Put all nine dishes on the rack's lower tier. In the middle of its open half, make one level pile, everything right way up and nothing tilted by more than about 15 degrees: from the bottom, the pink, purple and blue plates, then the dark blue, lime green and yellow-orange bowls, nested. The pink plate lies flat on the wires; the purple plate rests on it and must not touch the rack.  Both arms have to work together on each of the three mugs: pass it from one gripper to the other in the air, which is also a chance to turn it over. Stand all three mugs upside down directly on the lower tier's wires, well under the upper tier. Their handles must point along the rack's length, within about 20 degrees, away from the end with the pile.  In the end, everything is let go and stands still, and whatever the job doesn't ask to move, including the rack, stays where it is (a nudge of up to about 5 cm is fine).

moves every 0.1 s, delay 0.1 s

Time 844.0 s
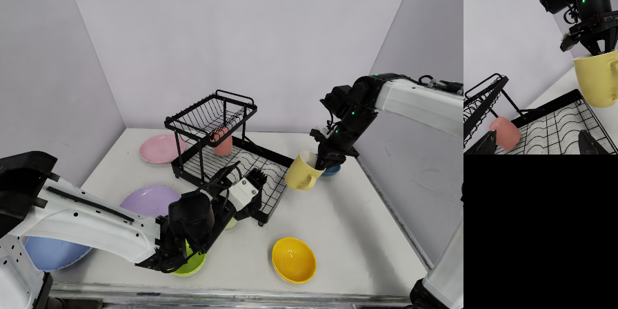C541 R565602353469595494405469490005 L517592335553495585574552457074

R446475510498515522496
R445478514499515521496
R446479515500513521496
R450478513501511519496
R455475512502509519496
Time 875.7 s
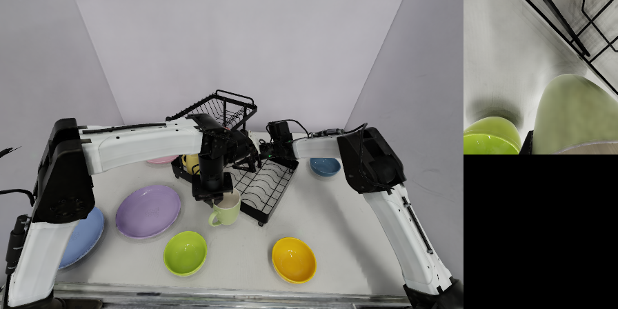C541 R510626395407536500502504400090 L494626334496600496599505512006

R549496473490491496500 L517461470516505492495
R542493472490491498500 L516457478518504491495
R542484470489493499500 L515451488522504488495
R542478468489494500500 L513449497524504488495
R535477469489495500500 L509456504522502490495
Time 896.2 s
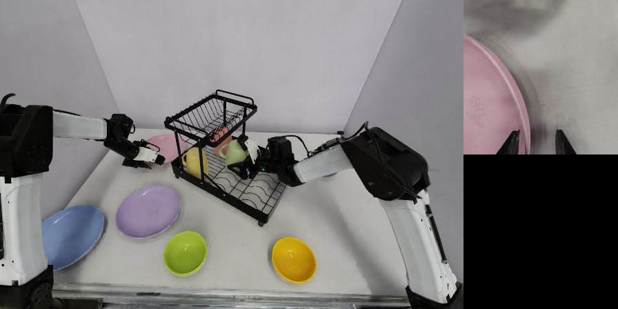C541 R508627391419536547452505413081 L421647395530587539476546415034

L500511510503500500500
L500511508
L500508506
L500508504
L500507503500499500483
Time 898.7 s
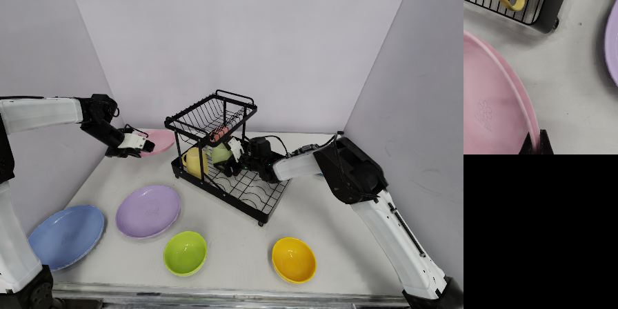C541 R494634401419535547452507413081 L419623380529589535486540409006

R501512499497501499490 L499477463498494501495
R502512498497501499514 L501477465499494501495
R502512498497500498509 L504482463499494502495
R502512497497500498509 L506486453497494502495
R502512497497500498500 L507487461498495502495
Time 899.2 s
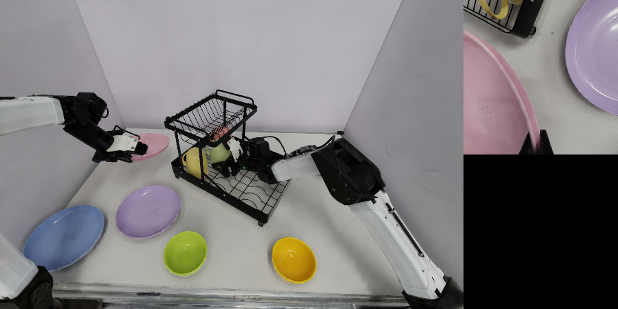C541 R493635401419534548451506413090 L419618365526591532491535407006

R502510497497500498500 L508485463499495502495
R502509497498500498500 L508488462499495503495
R502509497498500498500 L510491455498494503495
R507506496498500498500 L513491451498495503495
R510502495498500498500 L515490452499495503495
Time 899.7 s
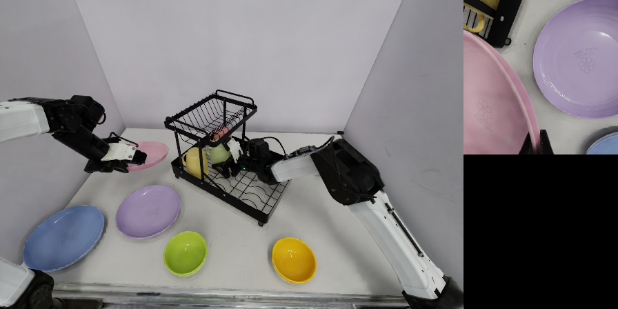C541 R493635401419534548451506413090 L424613350524592530493532406006

R513500494498500498500 L514492457499495503495
R518490494 L517495458498495503495
R524487491 L519496460498495503495
R526484489 L519498463498495503495
R530479488 L522497465499495502495
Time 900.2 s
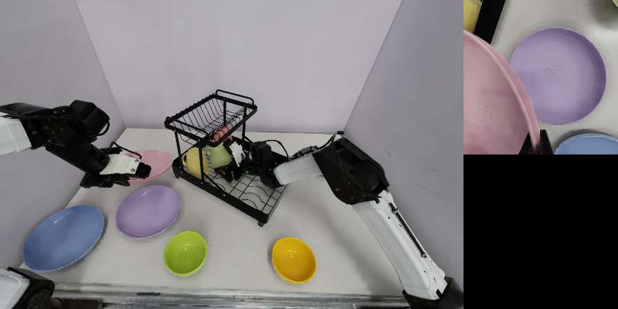C541 R497638397420538547450502413090 L433610334522594527491530405006

R533473487503498500500 L524498467500495502495
R534469487503498501500 L525498469500495502495
R536465485504498502500 L528498471501495501495
R537462484506498502500 L528498473501495501495
R540459482507498503500 L530497474502495501495
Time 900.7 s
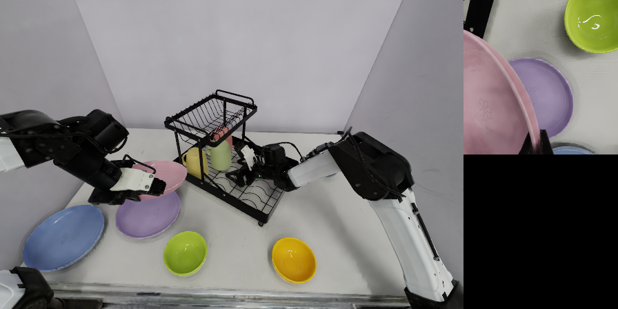C541 R510637389422543545450500414090 L445609322522594524488527405006

R529460489509498503500 L520497483503494500495
R527458493506500502500 L521495487504494500495
R526459495503502499500 L525494489504493500495
R530462492499503497500 L532493487505495500495
R538463492495506495500 L541491485505496498495
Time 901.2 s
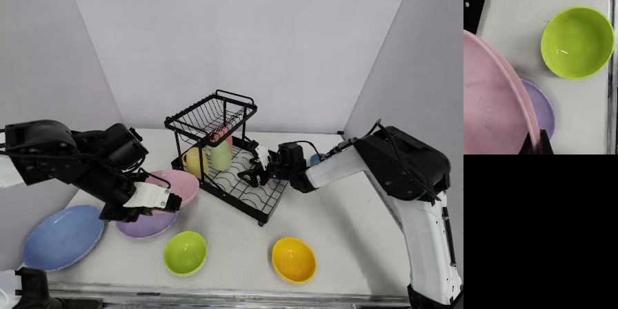C541 R519629385423543547448500415090 L456609312521595523486526404006

R543467493493508493500 L542491489506495498495
R545477492490509492500 L540490494507494497495
R548484491488510491500 L544489499508495496495
R550489489487511491500 L546489503508495496495
R549492487487511491500 L546488506509495495495
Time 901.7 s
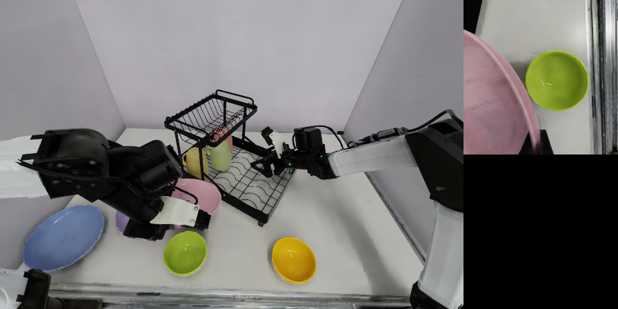C541 R532618384431551551440497420090 L471609305520595523484526405006

R551493486487511491500 L549489511509495495495
R551493485487511492500 L548490516510496495495
R549496485487511493500 L546490519510496495495
R550498483486511494500 L546491524510496495495
R550500482486511494500 L545491527510497495495
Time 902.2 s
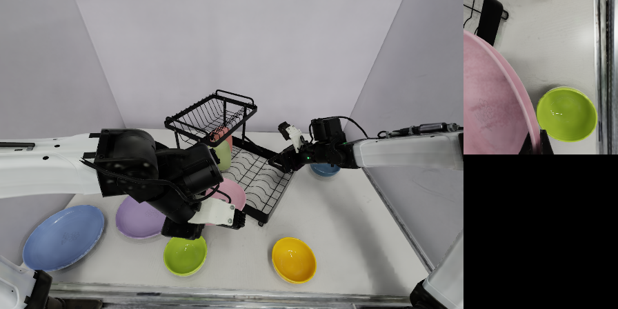C541 R548614381442563552430493429090 L487609308520594526485529406006

R547501481487511495500 L542491528510497495495
R546501480487511495500 L540492533510497496495
R545501479488511495500 L537492538511497496495
R543501480488510496500 L535492539511497497495
R543501480489510496500 L531494544511497497495
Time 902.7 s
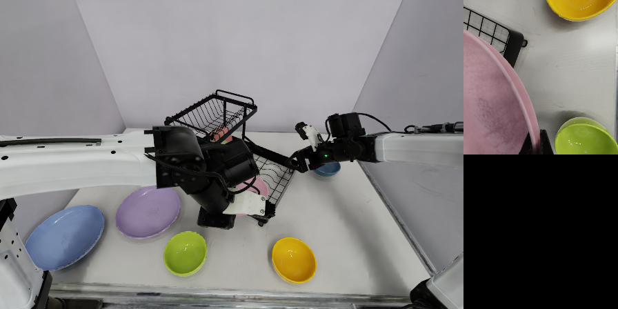C541 R562613377452572550421488440090 L503611316522593530486533407006

R542502479489510496500 L530494546511496498495
R541502479489509496500 L530494548510497498495
R530502481492507497500 L521493537510497498495
R529502482492506497500 L517496537509497499495
R528501482493506497500 L515498538509497500495
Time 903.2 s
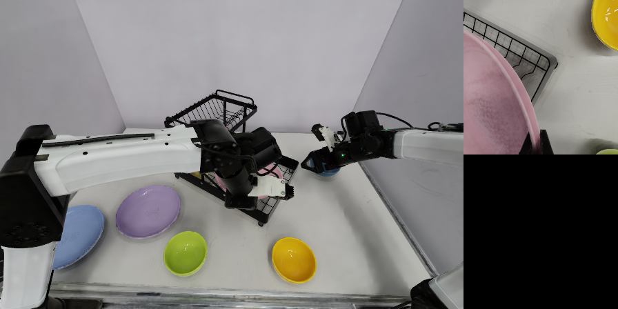C541 R574614373459578547415486449090 L513614328522591534489537408006

R532500481492507497500 L524497545510497499495
R527498484494506498500 L517498539509497499495
R526498484494506498500 L511504538508495501495
R524498484494505498500 L507506537507495501495
R526498484494505498500 L511504540508495500495
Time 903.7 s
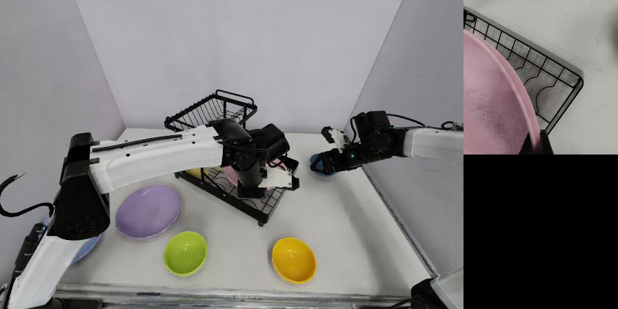C541 R582615370464582544411484457090 L521618340522590537491540409006

R522497486496504498500 L507503533508495500495
R517495488497503498500 L501507524507496501495
R513494489498502498500 L498507516506497501495
R512495490 L500506513507497500495
R512494491 L500509513507497500495
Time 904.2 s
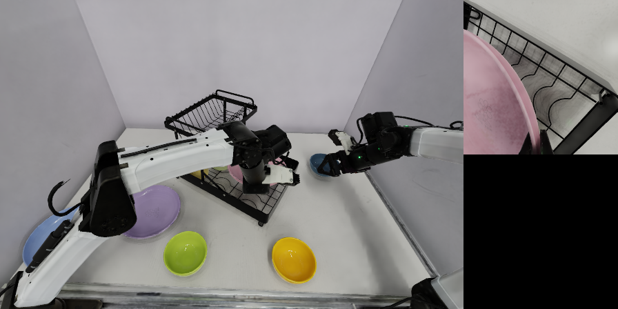C541 R586616367467585541409483462090 L523623346520590538493540409006

R511494492499501498500 L500508514507497500495
R509493492 L501503514507497499495
R510494492 L502501514507497498495
R510493493500501499500 L501503514507497499495
R511492493 L499506513507497499495
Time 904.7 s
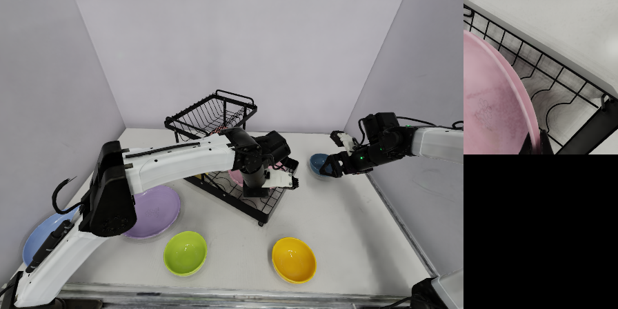C541 R588616367468586540408483463090 L523627346520590538493540409006

R511492493500501499500 L499505513507497499495
R510492493 L499503513507497499495
R508493493 L501494513507497498495
R507493494 L502490514507497498495
R506493494 L501490514507497498495
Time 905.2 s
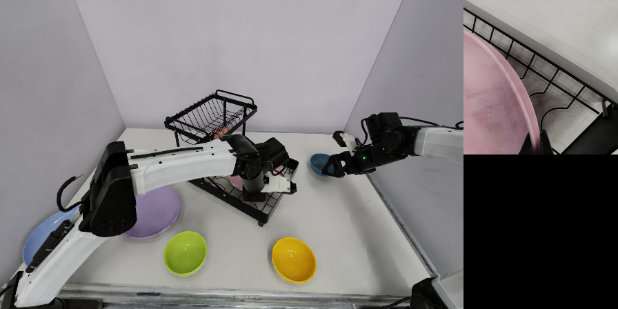C541 R589616366469586540408483465090 L523631346519590538493540409006

R506492495 L500490513507497498495
R506492495 L500490513507497498495
R505493495 L500491512507498498495
R503495497 L500492509505498499495
R500498498 L499494504503499499495
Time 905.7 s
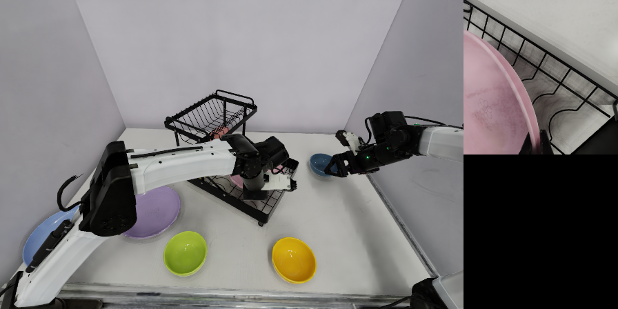C541 R591614365470586541408484464090 L523631349519588543495544411006

L500493501
L500494500
L500494499
L500494498
L500493498
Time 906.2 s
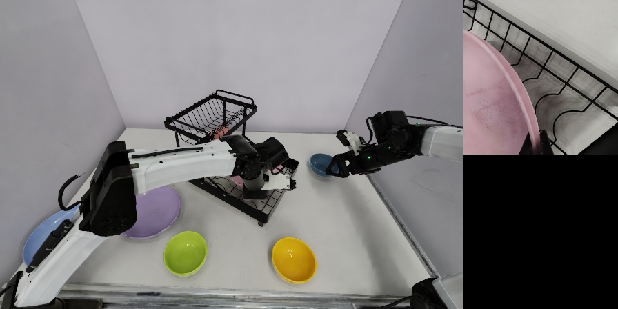C541 R591614365470586541408484464090 L523631350519588544496546411006

L500493499
L500493499
L501493499
L501495499
hold
hold
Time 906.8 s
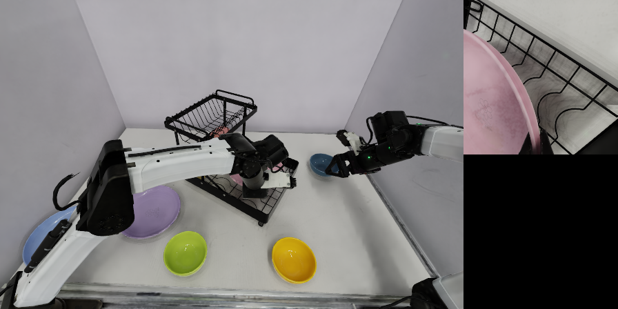C541 R591614365470586541408484464090 L523629350520587545496546411006

L500501499
hold
hold
L500502499
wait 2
L500502499
hold
L501507499500500501495
L502513499501500502495
L503522499502500503495
L503530499503500504495
L503535500503500504495
L502536502503499504495
L503533501502500503495
L504532501502500503495
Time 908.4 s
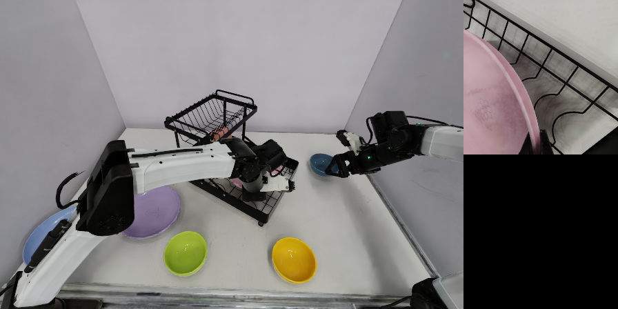C541 R591614365469586540408484464090 L523633350519587545496547412006

L503531500502500503495
L502528500501500504495
L501528499501500504495
L501526499501500504495
L501526499501500504514
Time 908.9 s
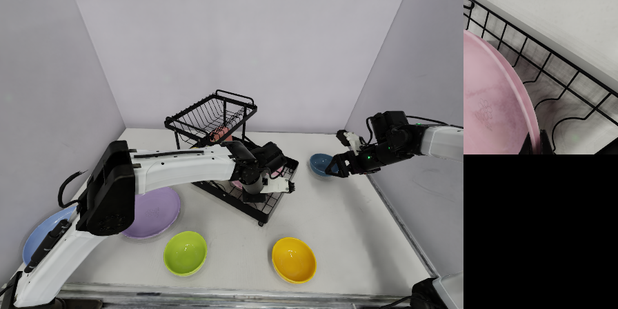C541 R591614365469586541408484464090 L523634350520587546496547412006

L500527499501499504512
L500526498501500505510
L498523496499500505500
L497510493498500503500
L494499491
